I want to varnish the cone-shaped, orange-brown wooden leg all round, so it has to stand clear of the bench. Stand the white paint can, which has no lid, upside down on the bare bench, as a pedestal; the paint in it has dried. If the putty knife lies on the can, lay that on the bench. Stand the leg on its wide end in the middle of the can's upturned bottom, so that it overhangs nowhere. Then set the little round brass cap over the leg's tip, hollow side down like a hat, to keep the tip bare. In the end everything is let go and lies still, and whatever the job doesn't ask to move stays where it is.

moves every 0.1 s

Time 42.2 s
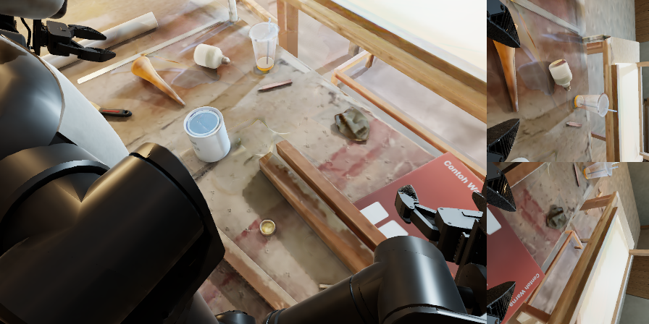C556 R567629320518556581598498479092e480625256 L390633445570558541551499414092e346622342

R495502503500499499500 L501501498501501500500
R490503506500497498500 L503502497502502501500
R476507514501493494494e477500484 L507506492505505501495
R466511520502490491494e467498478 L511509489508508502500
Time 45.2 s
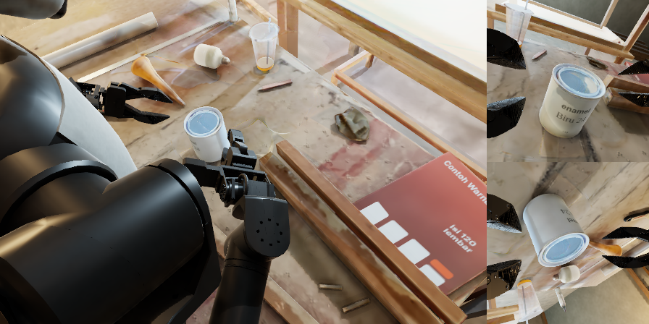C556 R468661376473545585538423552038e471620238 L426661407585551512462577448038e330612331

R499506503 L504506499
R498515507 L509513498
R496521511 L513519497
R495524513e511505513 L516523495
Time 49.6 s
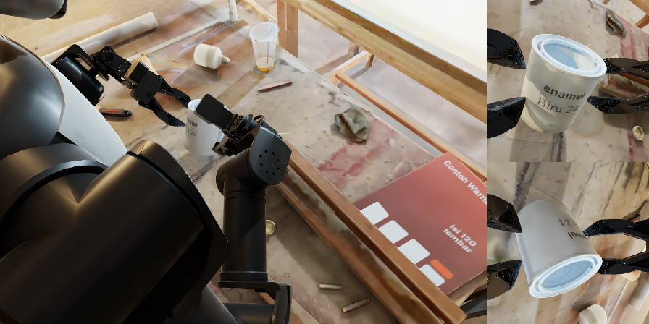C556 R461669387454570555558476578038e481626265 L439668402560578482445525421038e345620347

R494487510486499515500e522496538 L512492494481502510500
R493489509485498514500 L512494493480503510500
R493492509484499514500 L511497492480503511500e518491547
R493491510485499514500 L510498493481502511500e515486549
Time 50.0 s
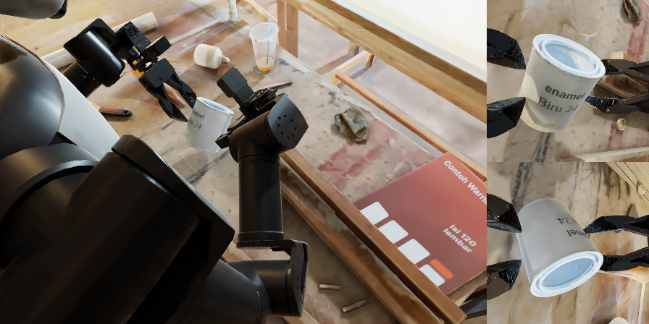C556 R463669387441572537560510579038e488623280 L441667403546580461444492418038e354619364

R491492509485498515500e519487538 L508501492481503512500
R492494509485499516500e522483537 L508502492480503512500
R494498509485498514500 L510504490480502511500
R495502508485499513500 L511506489480502511500e524478539
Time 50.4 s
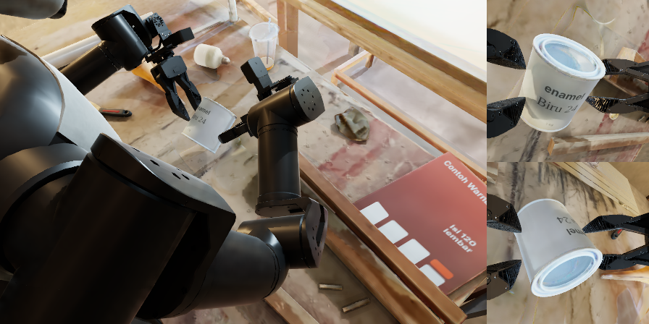C556 R463671387426565519555542572038e495617295 L441669404532574441449461423038e364613379

R492501509486499513500 L507507490480503511500e525474539
R492500510487499513500e508476539 L506507490481503511500
R493501510491499510500e509478532 L505508489486502508500
R495502509495499506500 L508507489490503504500
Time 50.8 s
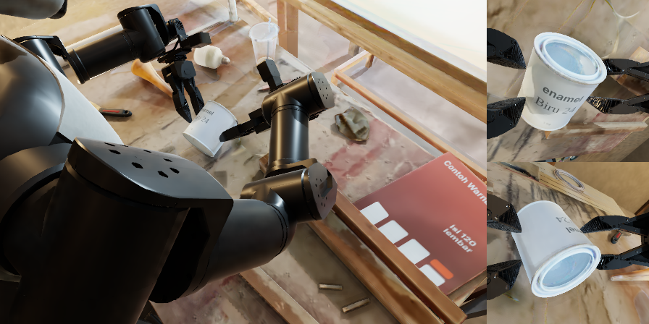C556 R463674388417556507547562562038e498610307 L441674404522565427457439433039e373605391

R493503507498499504500 L508504488493503501500
R493501506 L509502489495502499500
R492500505e505494505 L509501489496502498500e505494505
R492500505e507493504 L509500489497502498500e503492507
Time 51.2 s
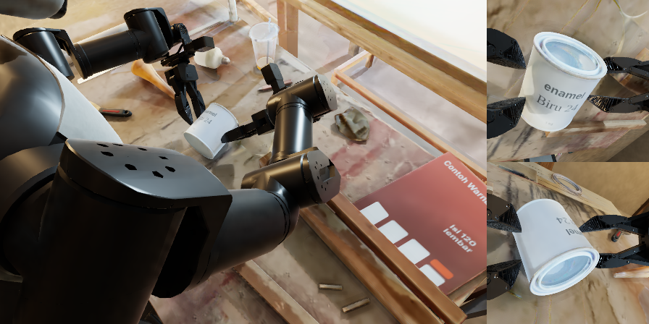C556 R463677389416554507546565560038e499607311 L441676404520562425458436436039e377603393

R492499504 L508500489498502498500
R491498504 L508499489498502498500
R490497504 L509498489497502497500
R490496504 L509497489497502497500e502498502
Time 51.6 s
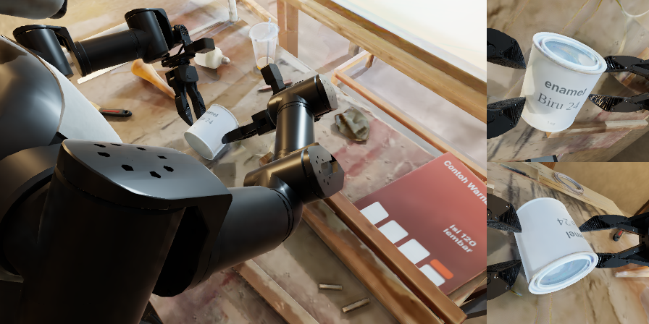C556 R463677389416554506547564561038e500606311 L441677404520562424458436436039e377602394

R491496505 L509496490498501498500e502498502
R491496505 L509496490498502498500
R490496504 L509496490498502497500
R490496505 L509497490498502497500
